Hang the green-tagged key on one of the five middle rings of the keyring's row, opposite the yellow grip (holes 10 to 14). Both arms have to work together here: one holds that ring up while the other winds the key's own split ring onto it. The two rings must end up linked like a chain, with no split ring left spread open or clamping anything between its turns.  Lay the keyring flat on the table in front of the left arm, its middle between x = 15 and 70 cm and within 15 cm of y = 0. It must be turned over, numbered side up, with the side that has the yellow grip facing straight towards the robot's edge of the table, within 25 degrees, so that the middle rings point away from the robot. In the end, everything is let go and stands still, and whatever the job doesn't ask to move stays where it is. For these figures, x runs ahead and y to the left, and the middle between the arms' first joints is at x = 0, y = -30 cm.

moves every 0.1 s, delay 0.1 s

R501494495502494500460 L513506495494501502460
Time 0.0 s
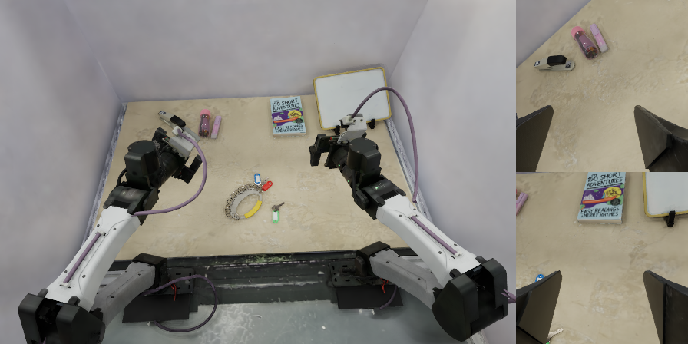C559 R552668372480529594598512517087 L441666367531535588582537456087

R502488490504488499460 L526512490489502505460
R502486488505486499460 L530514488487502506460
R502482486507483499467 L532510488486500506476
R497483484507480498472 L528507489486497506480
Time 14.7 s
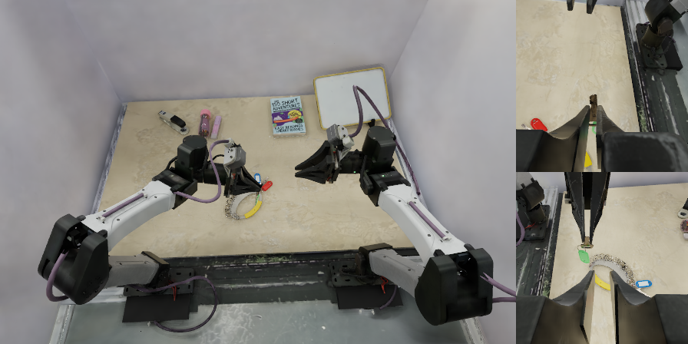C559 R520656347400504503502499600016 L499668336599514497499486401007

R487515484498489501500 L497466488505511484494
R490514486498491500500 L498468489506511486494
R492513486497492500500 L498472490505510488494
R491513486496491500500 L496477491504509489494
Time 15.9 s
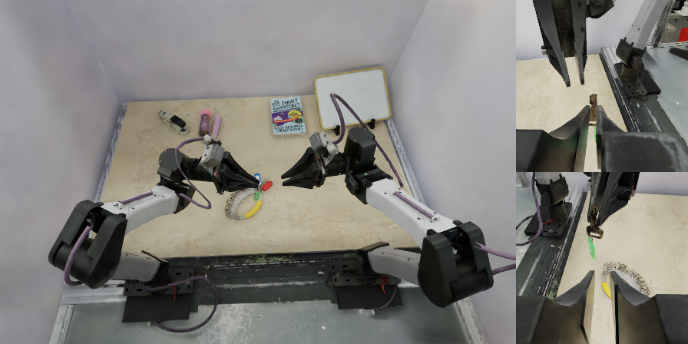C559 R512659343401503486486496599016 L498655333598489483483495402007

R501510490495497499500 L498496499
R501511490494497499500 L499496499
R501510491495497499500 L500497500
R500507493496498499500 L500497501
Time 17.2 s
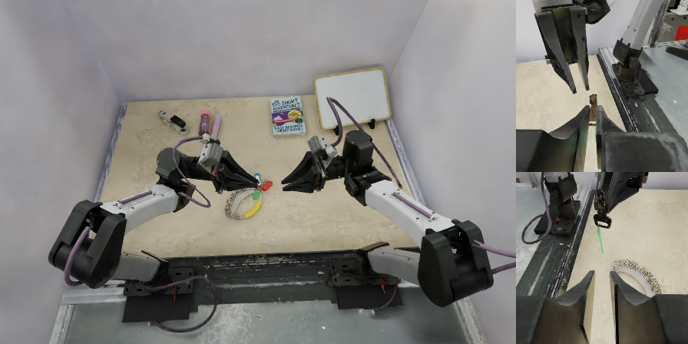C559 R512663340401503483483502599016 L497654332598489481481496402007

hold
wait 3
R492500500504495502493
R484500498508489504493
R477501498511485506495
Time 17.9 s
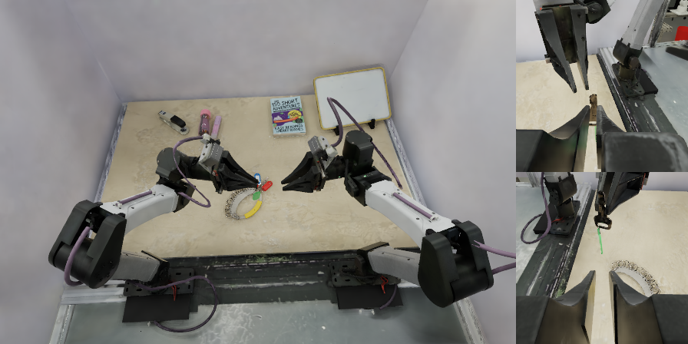C559 R510662340402503480480499598009 L497654332598489481481495402007

R477501498512485506500
R482497499511488506500
R486493498510492505500
R488492499507495504500
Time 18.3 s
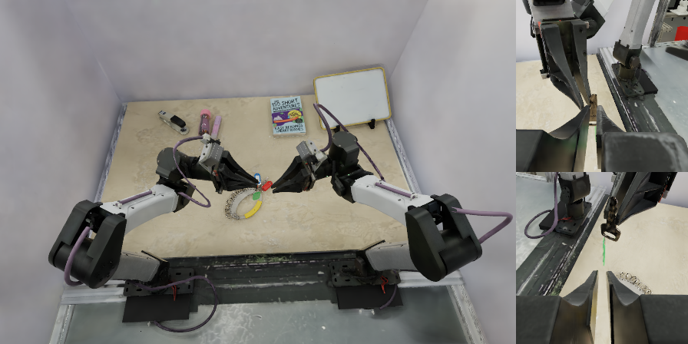C559 R503664338406500467467490594009 L497654332598489481481495402007

R488493500505497503500
R491495501503498501500
R491496502
R491496503
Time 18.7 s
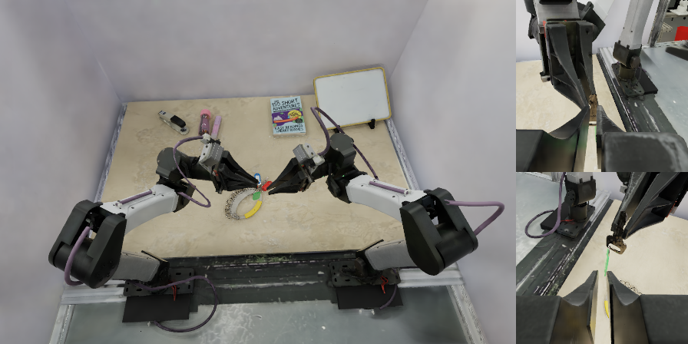C559 R501663337407500463463486592009 L497654332598489481481495402007

R489497502
R490497502
R493497505
R495497508500504501500
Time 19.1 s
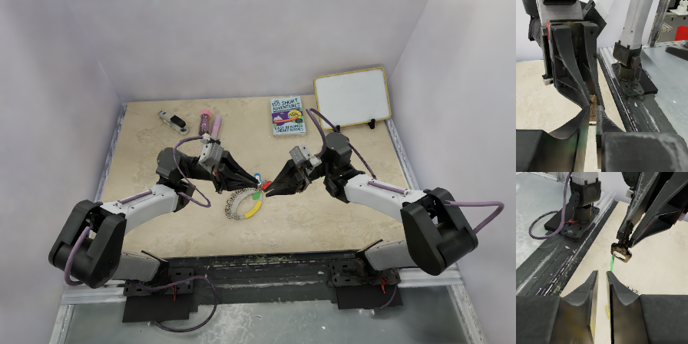C559 R499663334408500460461486591009 L497654332598489481481495402007

R496497509500504501500
R496497508500504501500
R496499508499504500500
R497500506498503499500
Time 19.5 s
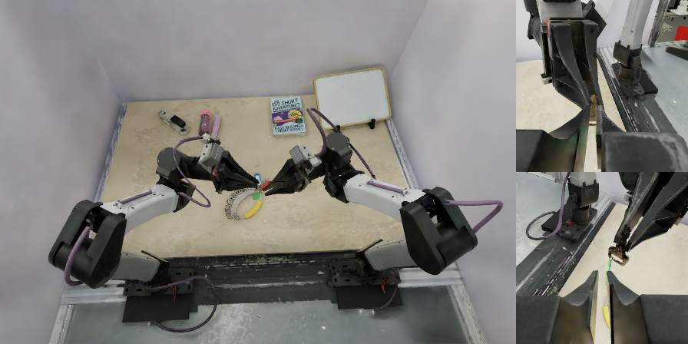C559 R498662335408500462462484591009 L497654332598489481481495402007

R498500505
R498500503
R499499502
hold
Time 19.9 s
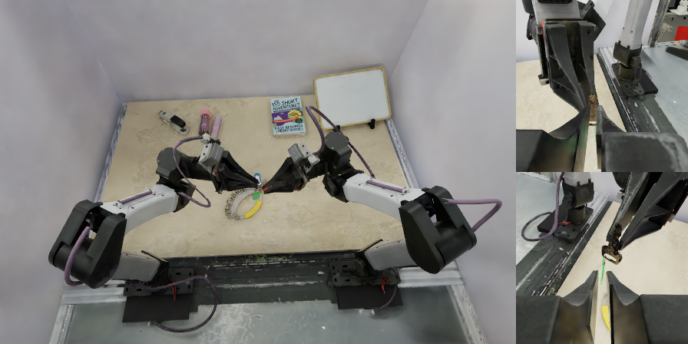C559 R498662337407500464464485592009 L497654332598489481481495402007

hold
hold
hold
hold
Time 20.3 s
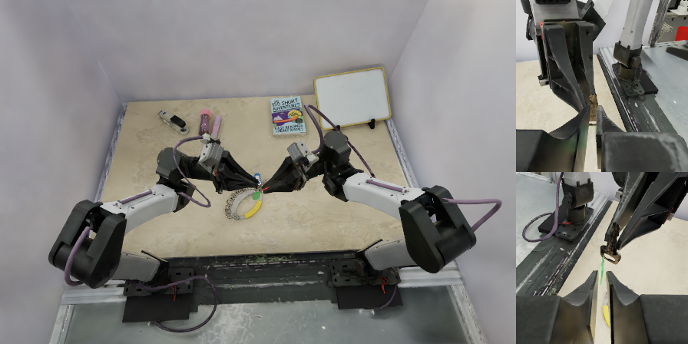C559 R498662337407500464464487592009 L498654332598489482481495402007

hold
hold
R498498498
R495498497
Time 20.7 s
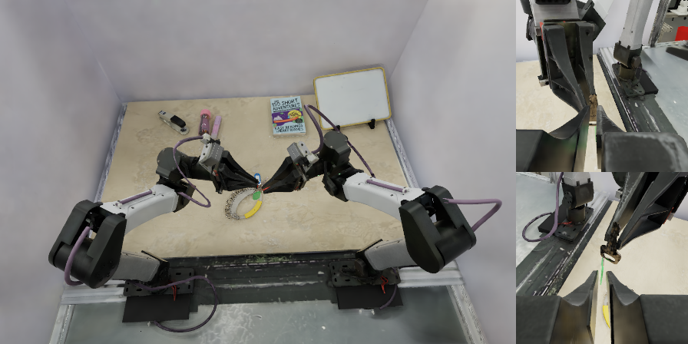C559 R498662337407500464464486592009 L498654332598489482481495402007

R492497497
R491497498
R494498500
R497499502
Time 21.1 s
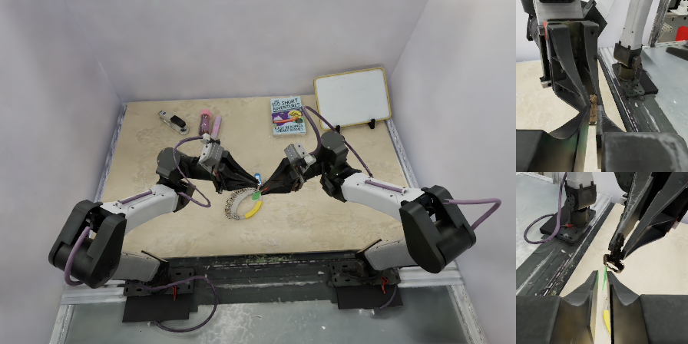C559 R495661335408500462462485591009 L498654332598489482481495402007

R499500502
R499500502
hold
hold
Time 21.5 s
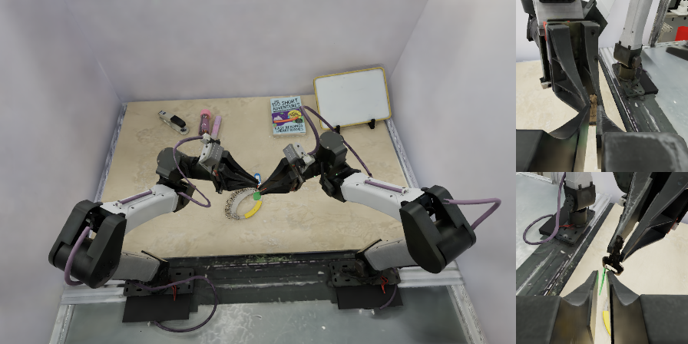C559 R495661335407500463463486592009 L498654332598489482481495402007

hold
hold
hold
hold
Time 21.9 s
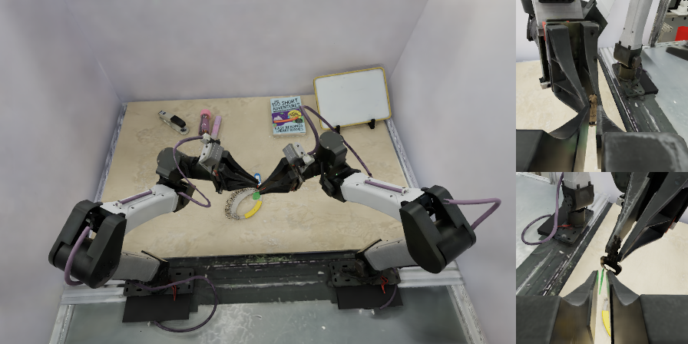C559 R495661336407500463464486592009 L498654332598489482481495402007

hold
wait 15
R500500500500500500491
R500500500500500500491
hold
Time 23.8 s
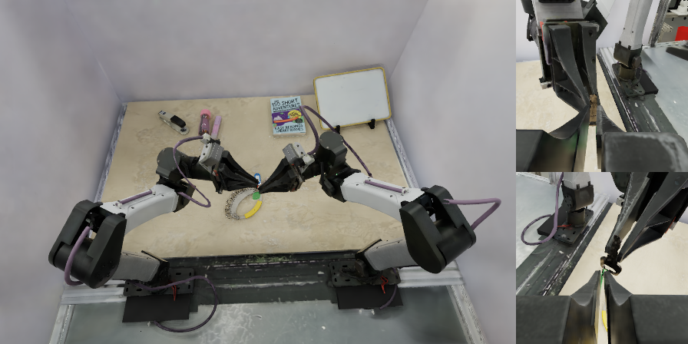C559 R495661336407500463464486592003 L498654332598489482481495402007

hold
hold
hold
hold
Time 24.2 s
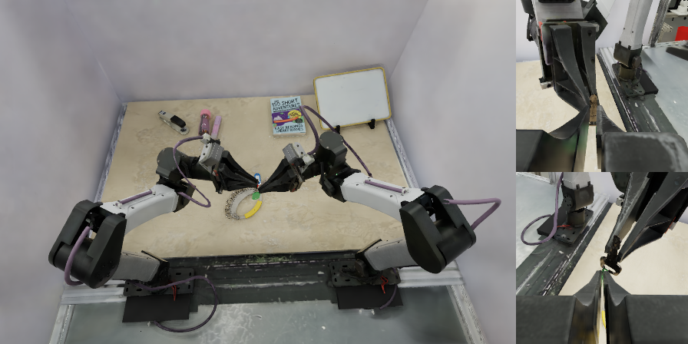C559 R495661336407500463464486592002 L498654332598489482481495402007

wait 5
L500500500500500500514
L500500500500500500506
hold
L500500500500500499495
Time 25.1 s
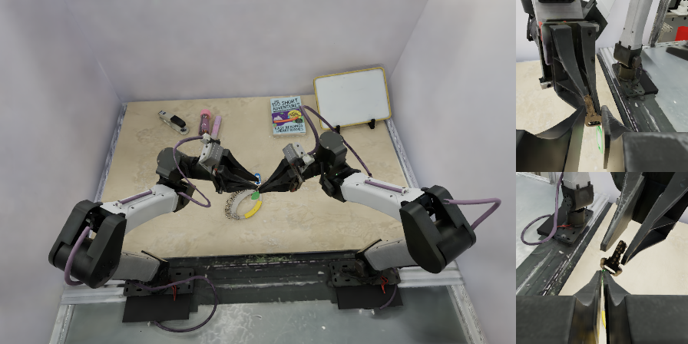C559 R495661336407500463464486592002 L498654332598489482481495402013

hold
hold
hold
L499499499499500500508
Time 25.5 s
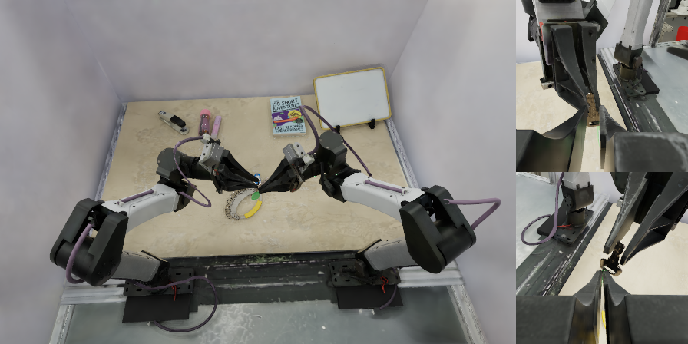C559 R495661336407500463464486592002 L498654332598488481481496402012

L499500499499500500508
L499501499499500501506
hold
hold
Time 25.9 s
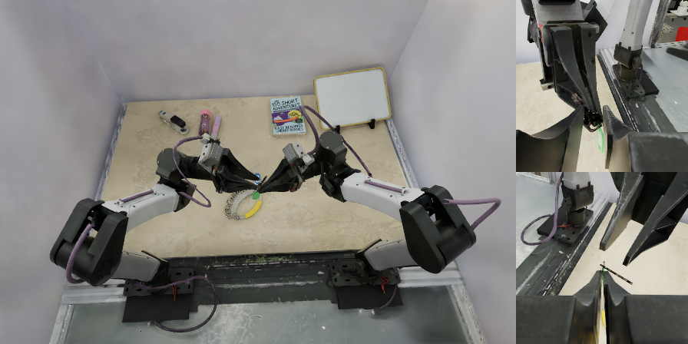C559 R495661336407500463464486592002 L498654332598488481481496402020

hold
L493500501500500500510
L487500502500500500510
L484499502500500500508
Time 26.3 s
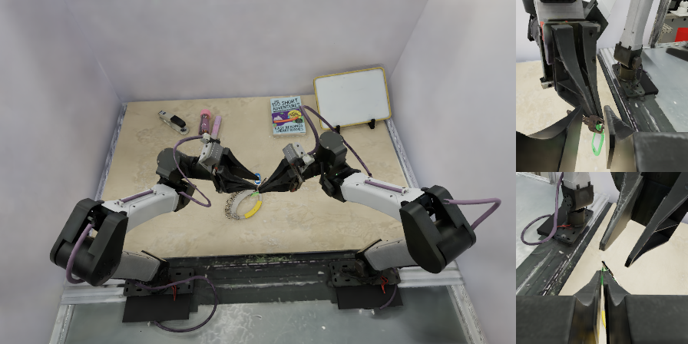C559 R495661336407500463464486592002 L496654334598488483483495402029

L487501498
L490504494500504501500
L491507494499504502500
L489508496499504502500
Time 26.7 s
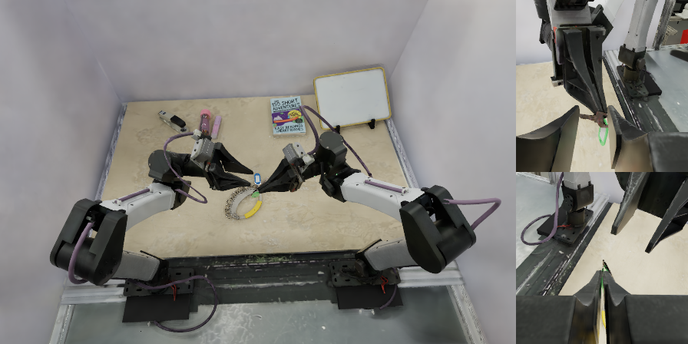C559 R495661336407500463464486592002 L493652335598487484483497401030

L489509496499503502500
L489509496499503502500
L490508495499503502500
L493507495499503502500
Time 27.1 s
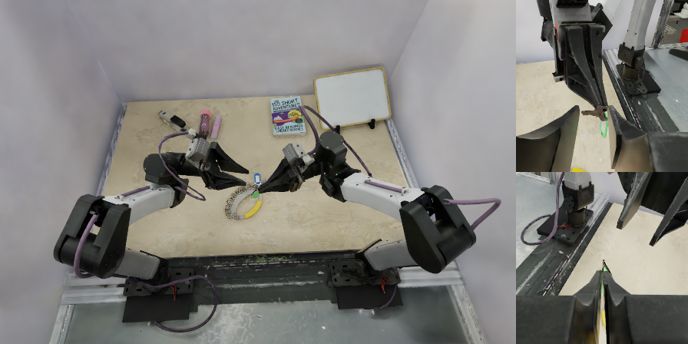C559 R495661336407500463464486592002 L490652335598487484483497401030

L495508495498503502500
L497509495498503502500
L498509496498503502500
L498509496498503501500
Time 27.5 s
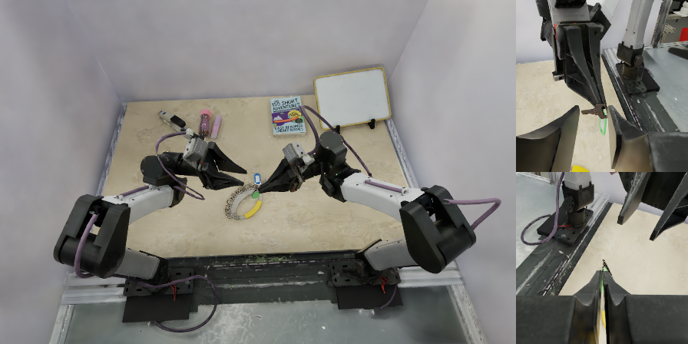C559 R495661336407500463464486592002 L489652335598488483483497402030

L498509496498503501500
L498508497498502501500
L499507499
L499504499
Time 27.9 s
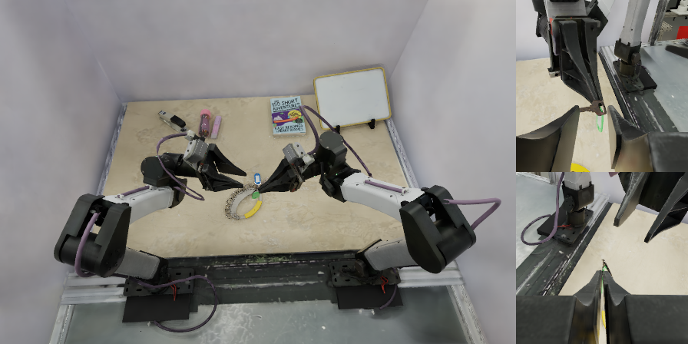C559 R495661336407500463464486592002 L489654334598489482481495402030

hold
hold
hold
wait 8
R500498503493502500499 L498502502500496500540
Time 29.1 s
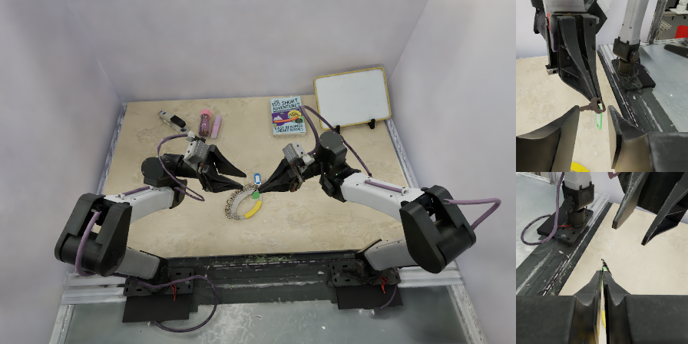C559 R495661336407500463464486592002 L489654334598489482481495402030

R500497507485503499499 L496505503500493501540
R500496510478505499499 L494507505500490501534
R500498512474506498499 L494505507501488501507
R502496513472508498499 L495507510501487501500
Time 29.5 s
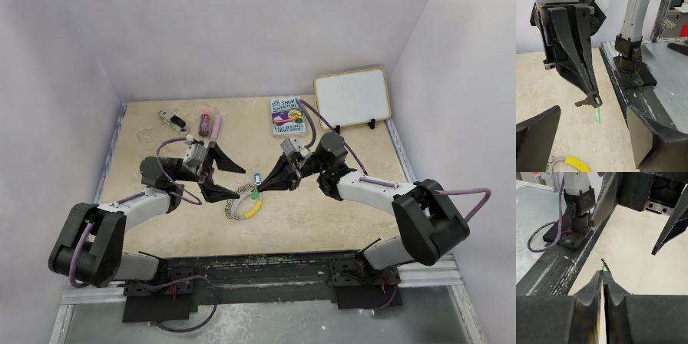C559 R494661337407497464464500593002 L487656333599491487487495401075

R503494513471509498499 L495510512499486501500
R503494514471509498499 L494512513499486502500
R502495514470509498499 L494512512499485502500
R501496516470510498499 L494511512500486502500
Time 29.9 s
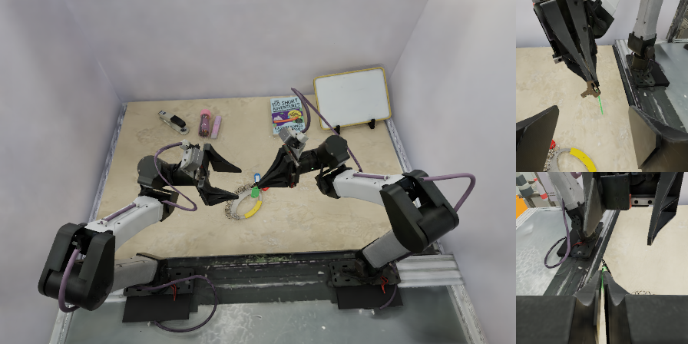C559 R494661339405493470469521593002 L485658335600492497497494400075

R501495517470510498499 L494511510500486502500
R501494518470510499499 L493511511500486502500
R501494520470510499499 L493511511500486502500
R500493521470511499499 L492510510501486502500
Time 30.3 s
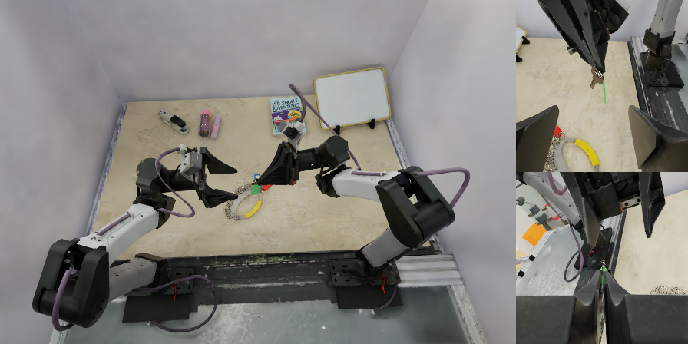C559 R495662342403490478476550583002 L483662337599494511510493401075

R500492521470511499499 L492509510501486502500
R500491521471511499499 L492510509501486502500
R501492522470511498499 L492509509501487502500
R501492522470510498499 L492509509501487502500
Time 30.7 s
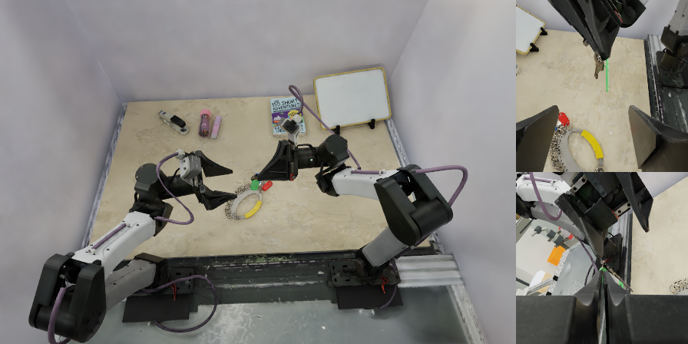C559 R495662344401490487484571569002 L481665339597495523523493403075

R501491522470510498499 L492509509501487503500
R501490521470510499499 L492509509502487503500
R501490520471511499499 L492509509502487503500
R502490520471511499499 L492509508502487502500
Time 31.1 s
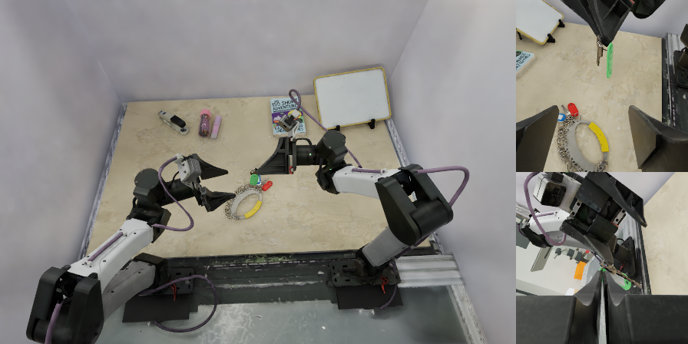C559 R495662347400492496491588547002 L478668341594498535535493406075

R503489519472511499499 L492509508501487502500
R503487520473510499499 L493508507502488502500
R503487519473510499499 L494507506502489503500
R503487519473510499499 L505506510502491502500
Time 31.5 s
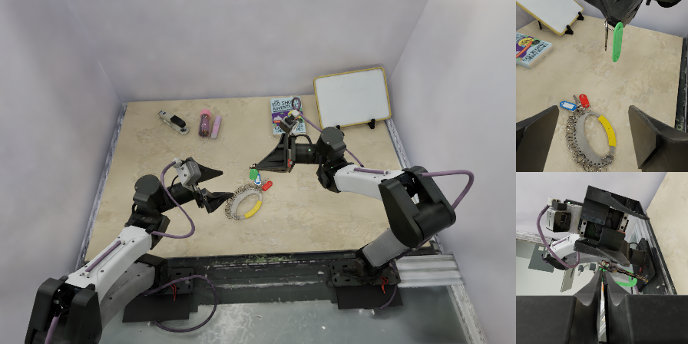C559 R495662349400497505498597523002 L475671343589500546546493412075

R503489519472510499499 L515505514502493502500
R503490515480508499499 L527504519503496501500
R504491511488506500499 L533498524505497500500
R504492508494505500499 L536486528509497498500
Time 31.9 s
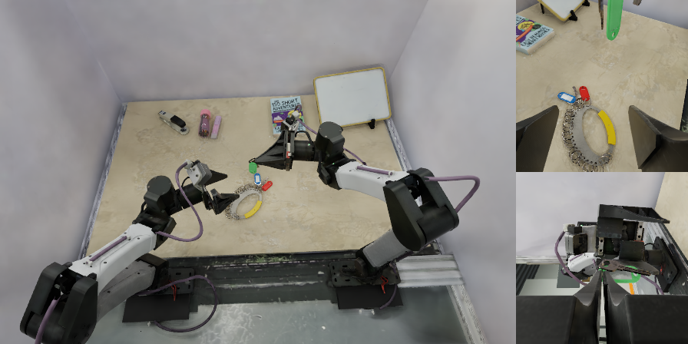C559 R495661351401502510502600500002 L481681345587509549549488414075

R504491506498504501499 L539472532513497496500
R503490505501504502499 L538465531515497494500
R503489505502503502499 L535466528514498494500
R503490504503503502499 L530469524512498494500
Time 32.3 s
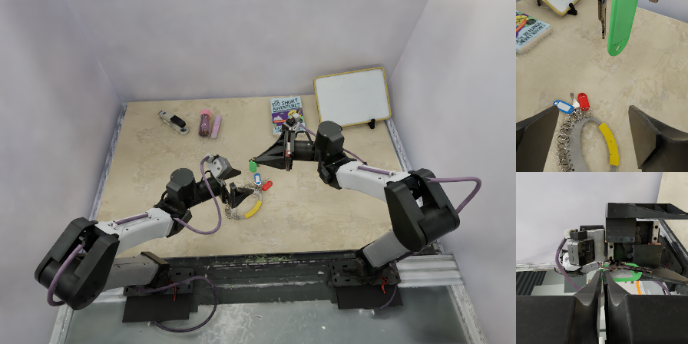C559 R495661352401503512503600496002 L491682352586510550551490414075

R502492503503502502499 L521470518511499495500
R501495501 L519471515511499495500
R500497500 L517473513510500495500
L519475512510501495500
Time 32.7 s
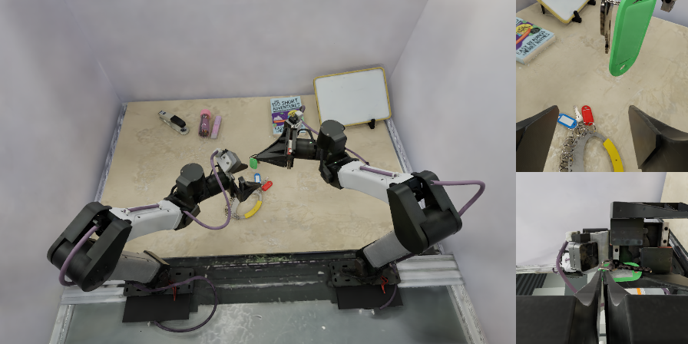C559 R496659353401502514501600498002 L495681356585508552552491415075

L519476511509501495500
L518475510509501495500
L517474509509501495500
L517473510509501495500
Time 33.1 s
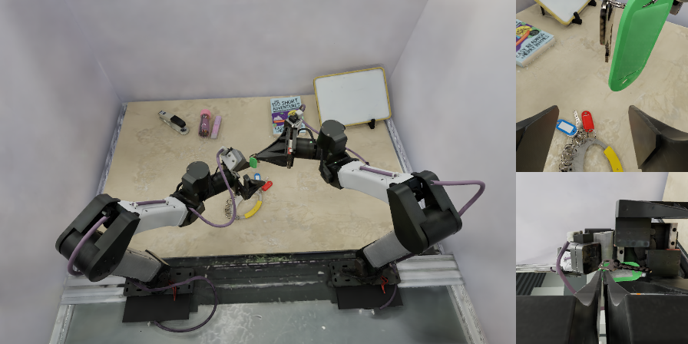C559 R496658353401501514501600499002 L498682358585509552552491415075

L516475509509501495500
L514475508509501495500
L512475506509502495500
L510474505509502495500
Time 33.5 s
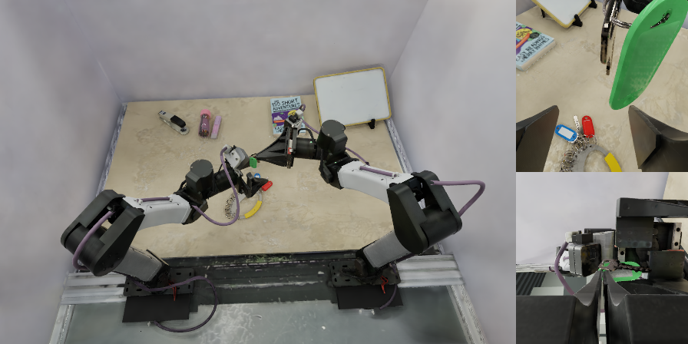C559 R496658353401501514500600499002 L500682359585509552553491416075

L510474505509502495500
L510474504509502495500
L510475504509502495500
L508477503508502496500
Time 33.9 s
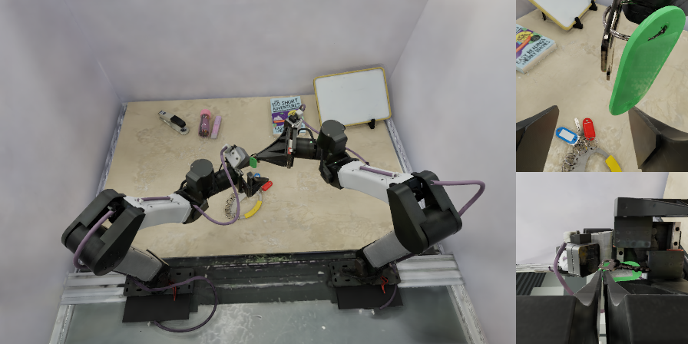C559 R496658353401501514500600499002 L501679360585505552552493415075

L505485501505501497500
L502494500
hold
hold
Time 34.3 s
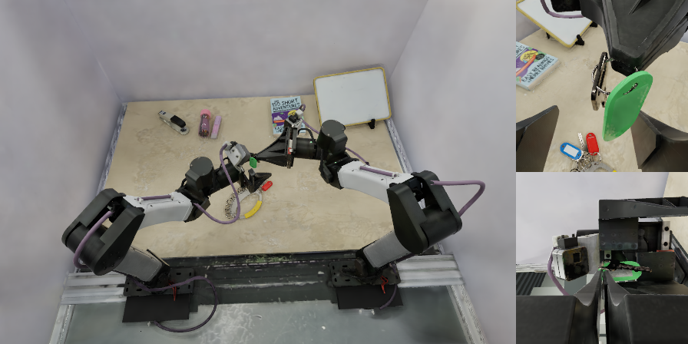C559 R496658353401501514500600499002 L502675361586500552552496414075

L500502499
L500502499
L500502499
L500502499
L500502500
L500502500
L499502500
L500502500
L499502500
L500502500
L500502500
hold
L499502500
hold
R501501500 L486502493
R502501500 L473502485
R502501500 L474502485
R503501499 L467498481
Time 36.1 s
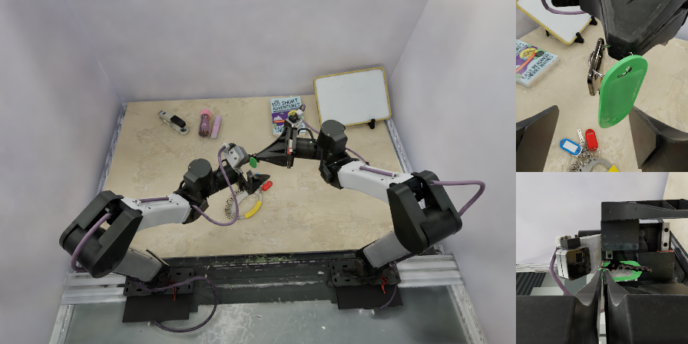C559 R496658353401501514500600499002 L498676358585501552552496415075

R504501499 L466497479
R504501499 L471505480
R505503501494500496499 L469505478
R505504501488500492499 L469505477498503501500
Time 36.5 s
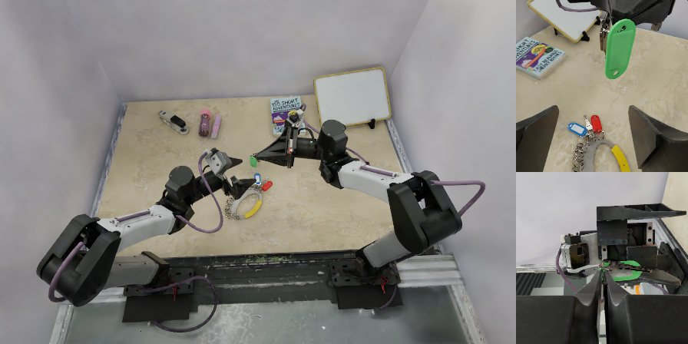C559 R496659353401501515501600498002 L490672354585498553553498415075

R505505503482500488499 L465509477497504502460
R504502505480499486499 L466506478497504502460
R503502505479499485499 L482504485497508502460
R504507503477499485499 L494507492495511502480
